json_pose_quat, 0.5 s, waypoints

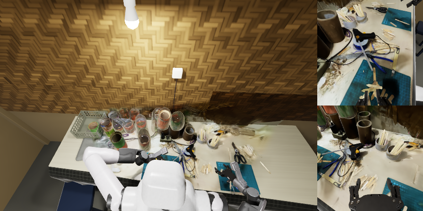R 253 -419 173, 74 33 -59, 38 -92 -4, 70. L 302 -2 93, 18 -63 -75, -95 -32 4, 22. Camera -62 32 1240, 64 3 -77, 5 -100 0
{"right": {"position": [0.253, -0.419, 0.173], "rotation": [0.104, -0.876, -0.164, -0.442], "gripper": 0.070}, "left": {"position": [0.302, -0.002, 0.093], "rotation": [0.220, 0.765, -0.541, 0.272], "gripper": 0.022}}

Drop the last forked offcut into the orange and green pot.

{"left": {"position": [0.303, -0.070, 0.025], "rotation": [0.181, 0.763, -0.572, 0.240]}}
